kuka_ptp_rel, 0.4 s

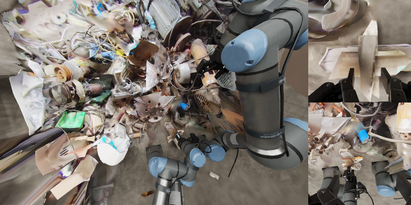R joints -70 -110 -49 -136 102 24, 490 -115 437, -45 6 -89, -14 -99 0, 88. L joints -117 -48 -151 -66 93 43, 130 11 105, 10 1 -100, -94 -32 -10, 44. Camera 385 222 913, 7 -10 -99, -18 -98 9

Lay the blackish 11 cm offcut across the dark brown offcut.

L: PTP_REL {A1 -3.58, A2 0.10, A3 -0.33, A4 0.16, A5 -0.01, A6 0.22}
L: GRIP(43.9)
